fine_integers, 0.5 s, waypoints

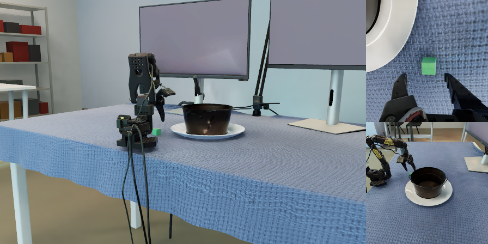R 142 66 47, 4 -1 -100, -98 19 -4, 45. Camera -716 -596 240, 83 53 -18, 54 -84 0
14199,6608,4736,-19793,24047,-549,4466

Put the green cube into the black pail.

14651,6644,1541,-19931,24107,-508,4615
